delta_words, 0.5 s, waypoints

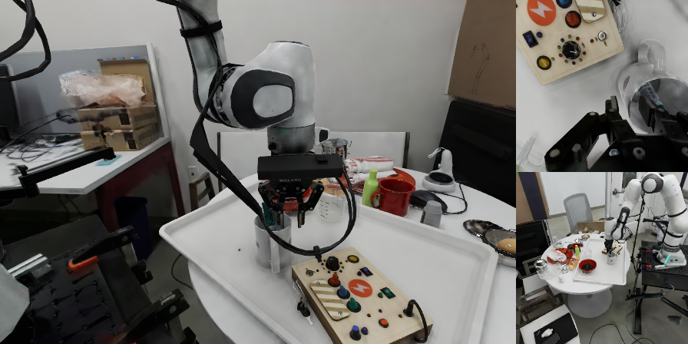R 52 318 476, -1 100 0, -100 -1 6, 30. Camera 417, -2 39 92, 100 6 0

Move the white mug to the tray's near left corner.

R right 1 down 3 away 1 tipaway 0 close 3
